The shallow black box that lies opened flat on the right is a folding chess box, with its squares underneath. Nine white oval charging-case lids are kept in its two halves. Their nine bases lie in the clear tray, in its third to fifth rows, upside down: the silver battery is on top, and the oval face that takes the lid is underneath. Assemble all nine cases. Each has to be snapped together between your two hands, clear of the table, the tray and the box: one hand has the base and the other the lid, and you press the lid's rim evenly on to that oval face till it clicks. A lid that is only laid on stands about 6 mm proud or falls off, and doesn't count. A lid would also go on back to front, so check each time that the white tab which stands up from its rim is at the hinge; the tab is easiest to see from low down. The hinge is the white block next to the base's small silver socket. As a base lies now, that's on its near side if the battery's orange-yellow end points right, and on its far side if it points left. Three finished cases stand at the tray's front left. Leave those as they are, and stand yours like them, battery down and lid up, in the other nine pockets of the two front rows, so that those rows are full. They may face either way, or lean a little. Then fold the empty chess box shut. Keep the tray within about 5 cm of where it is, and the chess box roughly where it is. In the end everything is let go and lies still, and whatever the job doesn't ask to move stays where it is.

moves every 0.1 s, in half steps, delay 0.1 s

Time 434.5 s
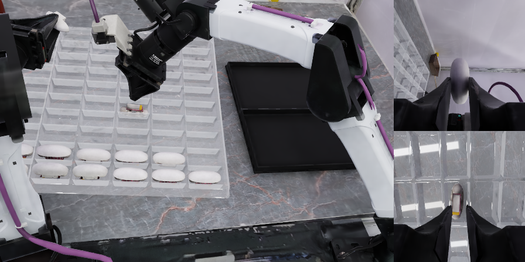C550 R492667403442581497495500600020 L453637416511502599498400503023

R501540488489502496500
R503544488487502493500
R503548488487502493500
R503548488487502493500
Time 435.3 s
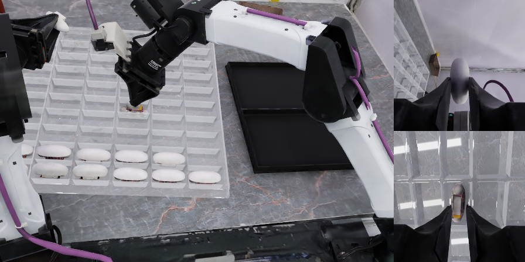C550 R492671402443582496495502600020 L453637416511502599498400503023

R503538488489502496500
R503534488489502496500
R503532488489502496500
R503532488491502496500
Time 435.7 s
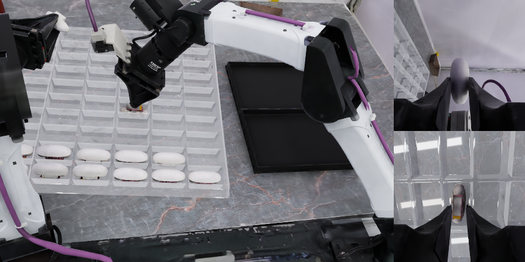C550 R492672402444583496495502600020 L453637416511502599498400503023

R501530488491502496500
R502526490491502496500
R500518492492502498500
R501508496
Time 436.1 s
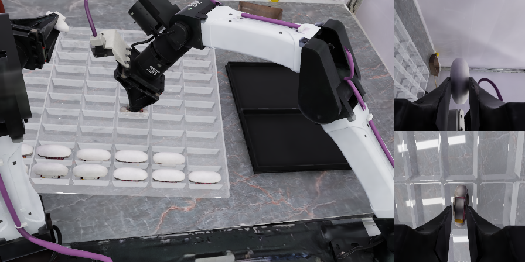C550 R492675401445583493496506600020 L453637416511502599498400503023

R500496498
R500496498
R500496498
R500496498
R500496498
R500496498
R500496498
R500496498
R500496498
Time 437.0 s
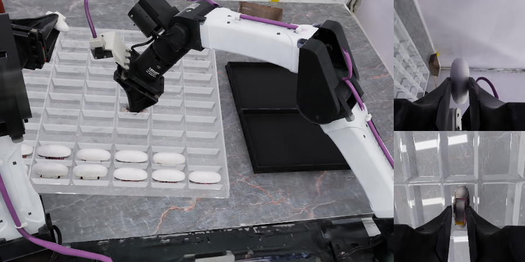C550 R492676401445583493497507600020 L453637416511502599498400502023

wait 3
R500496498
R500494498
R500494498
R500494498
R500494498
R500494498
R500494498500498500481
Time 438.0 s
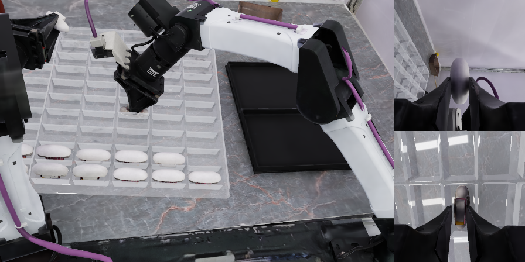C550 R492676401445583492497507600020 L453637416511502599498400502023

R500494498500498500481
R502494502502500498488
R501496506504500499489
R501496506504500499489
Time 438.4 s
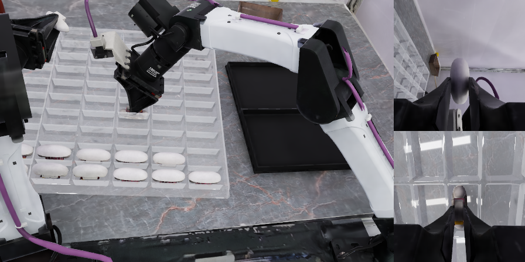C550 R492675400445583491496509600013 L453637416511502599498400502023

R501496506
R497488512
R494478517
R492464517
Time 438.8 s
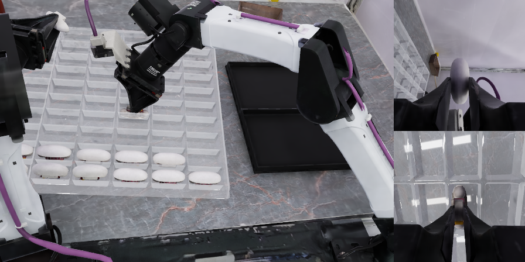C550 R493675400445583490496509600013 L453637416511502599498400502023

R495464513
R507468508501502494490
R512466503500502492490
R512470503495506497490
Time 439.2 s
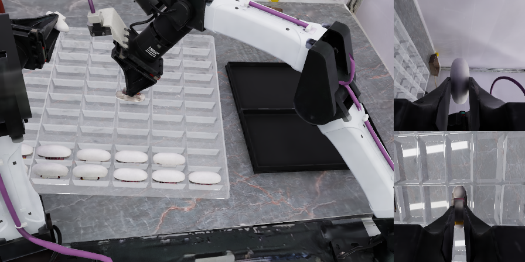C550 R490664402442581492496506600013 L453637416511502599498400502023

R510474502488510499490 L502500500
R512470503478520507490 L504500499
R509448506470528518490 L506500499
R519448508466534525490 L509500498500502502490
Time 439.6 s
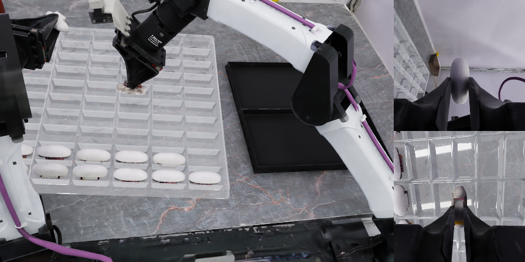C550 R491657400442581491498510600013 L453637416511502599498400502023

R530438515466538534490 L511500496
R533430519471540541490 L517502496500504500490
R524424524475540548490 L522506494498506500490
R515434524479538549490 L526510495498508500490
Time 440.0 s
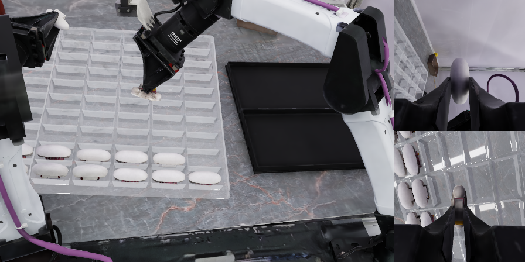C550 R499655398435575485516533593013 L453636416511501599499400501023

R511448523480534545490 L526510493498508500490
R507458522483528539490 L526510491498508500490
R497462522493518531490 L522510493498506500490
R497462522496516528490 L524510491498506500490
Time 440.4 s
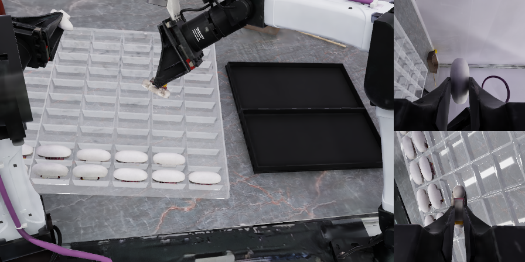C550 R503651398424564487525546585013 L455636416514501599499400501023

R500464518498514526490 L527510489498508500490
R511468515497514524490 L531510488498508500490
R515468517495516523490 L532512486496508499490
R514466521497516522490 L532514486496508499490
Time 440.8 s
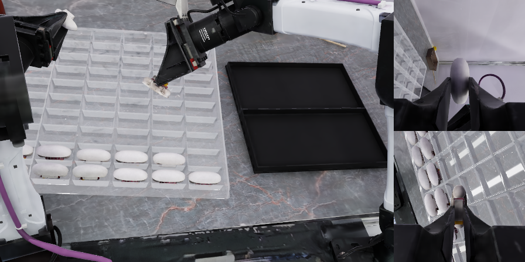C550 R504650398419557489527554580013 L457635416516500599499400500023

R512468519497514522490 L530516486496508499490
R507472516502510519490 L523520487494506499490
R503474515505508515490 L519522488494504499490
R501478515508506512490 L515520489494504499490
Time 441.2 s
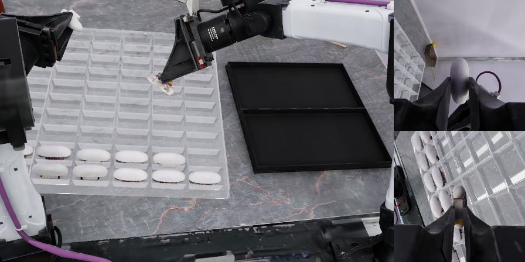C550 R506648398416553491529559575013 L460634415519500598499400500023

R501480515508504510490 L512520490494502499490
R503482513508504510490 L512520490494502499490
R503484513508502510490 L512520490494502499490
R503484513509502508490 L510516492
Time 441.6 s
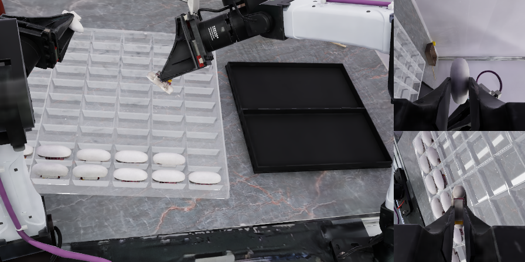C550 R506647399415552492529560575013 L460635415519500598499400500023

R501486513507502508490 L505510497
R498492508505502505490 L502504498
hold
L500504500
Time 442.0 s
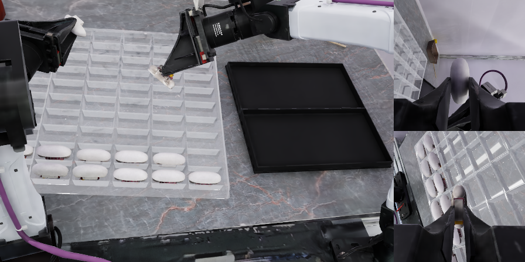C550 R506645400413548495527558577013 L462636414520501598499400502022

R500504500
R500504498
R500504498
R500504498
R500504498
R500504498
R502504500
R502504500
R502504500
R500504498
R500504498
R502504500
R502504500
R502504500
R517498498489508506490 L519500496500506500490
R533494499478518516490 L539498490500512500490
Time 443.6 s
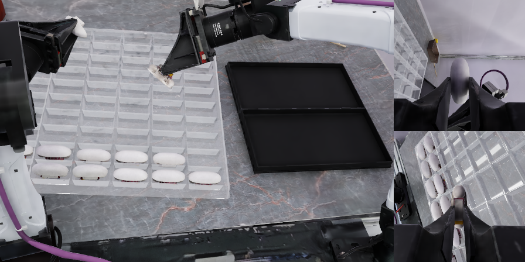C550 R506645400412548495527558577013 L462637414520502598499400502022

R546486498470528524490 L563498485500520500490
R545460508470532534490 L576496480500524500490
R536438514475534542490 L581494477502526500490
R530428515478534546490 L583494475502526500490
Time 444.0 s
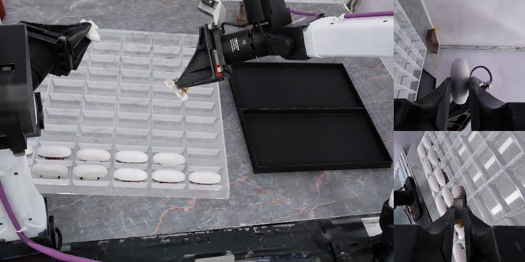C550 R515649398410544499535572560013 L470637412528502596499400503022

R532432513478534546490 L588496474502528500490
R534436512476534544490 L591494475502528500490
R536438514476534544490 L594492473502530500490
R536438514476534544490 L594492471502530500490
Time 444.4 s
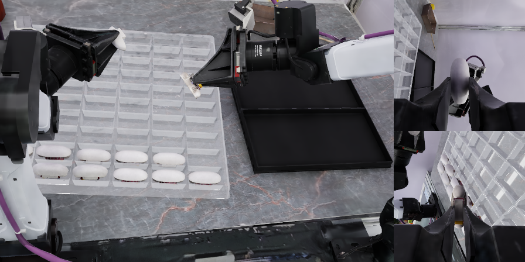C550 R521646398406532509533584543013 L482637410540502592499400503023

R523442515486526536490 L568494478502522500490
R525446518487526534490 L568496478502522500490
R526446520487528532490 L572494479500522500490
R529454519490526528490 L565494481500520500490
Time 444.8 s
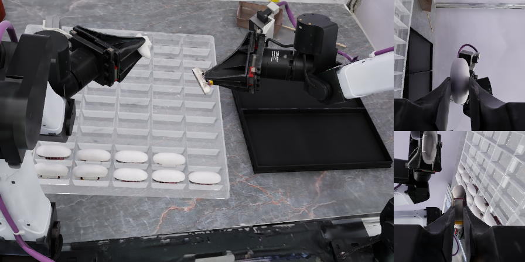C550 R527642397404520519524594525012 L495636406553502585500400502023

R533456519488528528490 L572494481502522500490
R533454519487530530490 L573490483502522500490
R531460517488528526490 L568488488504522501490
R529460517488530526490 L572486491504522501490
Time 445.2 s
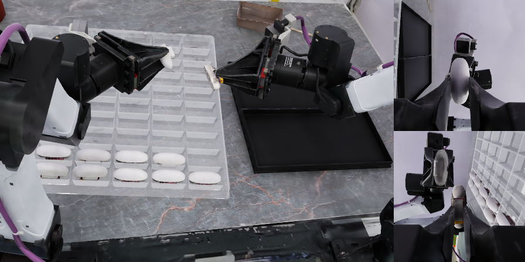C550 R531640397405514527518597513012 L505636402562503579500400503023

R525458518491528525490 L562488497504520501490
R525460518491526523490 L558494496502520500490
R520464519493524521490 L550500496500518500490
R511468515496522518490 L541500499500516500490
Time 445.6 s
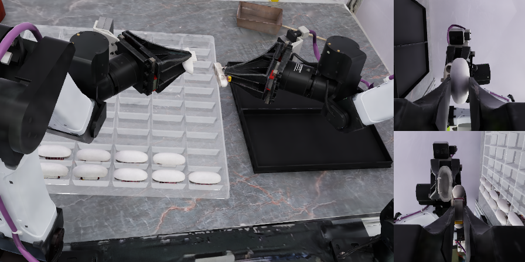C550 R535638397407509536510599501012 L516635399571501570501400501023

R502474511499520516490 L537498500500516500490
R498476508499516514490 L531496500500514500490
R493480505504512511490 L527498500500510500490
R489484502506508510490 L523504499500506500490
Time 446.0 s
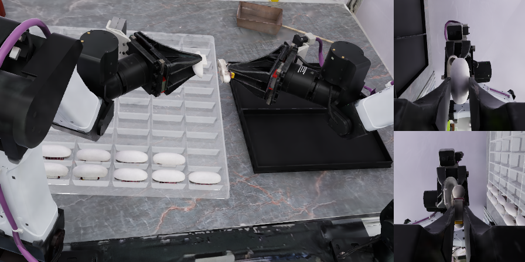C550 R537637398410507542506600495012 L521635398575502566501400501023

R487488501507508508490 L520508500
R487494501507506506490 L518510504
R489498502507506504490 L513508505
R493502505505506503490 L511504506
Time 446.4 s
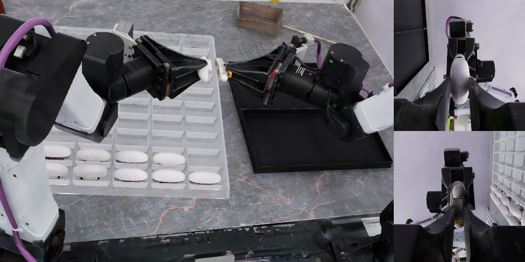C550 R535636397410505543503600496012 L524636397577503563501400503023

R493506505503506503490 L509500506
R493508505503506503490 L507498508
R495506505503506503490 L505498507
R494506507503506503490 L505498507
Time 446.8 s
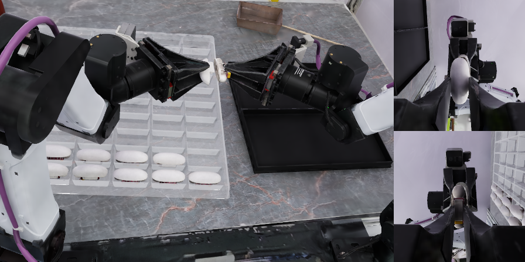C550 R535636396410504544503600496013 L524637397578503563501400503023

R496502507503506503490 L505498507
R496502507504504501490 L503498507
R496502507 L503498507
R497502505 L501496506
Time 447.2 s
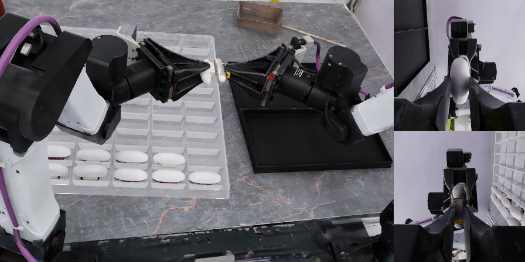C550 R534636396411504545502600496013 L525638397577503563501400503023

R497502503 L501494504
L502494502
L502494502
L502494502
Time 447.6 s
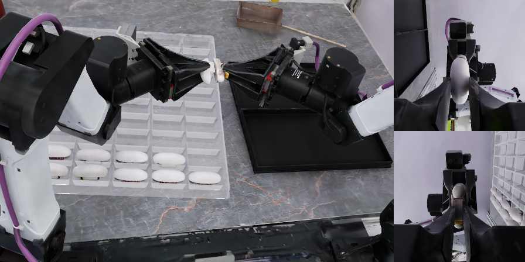C550 R534636397411503546502600497013 L525638397577502564501400502023

L502496502
hold
hold
hold
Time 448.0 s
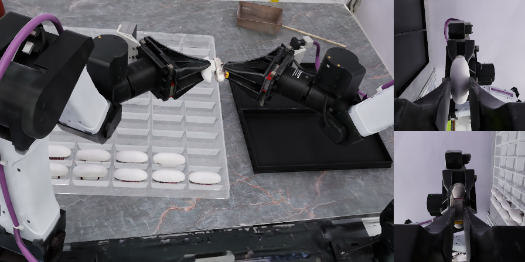C550 R534636397411503546502600497013 L525637398577501564501400501023

hold
R497500497
R495500497 L502500498
R493500496
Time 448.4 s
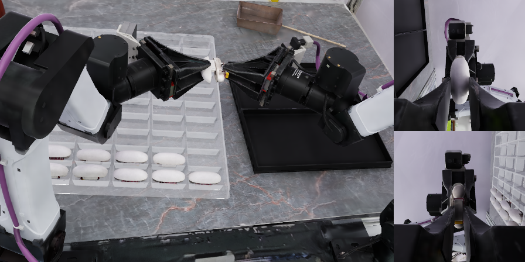C550 R534636397411503546502600498013 L525637397577501564501400501023

R495500497 L504500499
R495500497 L507500497500502500490
R493500494500500500490 L507500495
R490500490500496500490 L512500492500504500490
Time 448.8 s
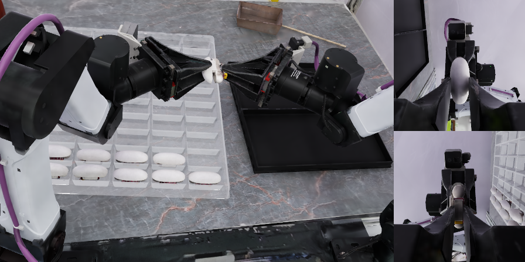C550 R533636396411503546502600498013 L525637397577501564501400501023

R487498485500494500490 L515500489500506500490
R483498476500488502490 L522500482500510500490
R478496469500484502490 L528500475500516500490
R469494452500476502490 L539498461500524500490
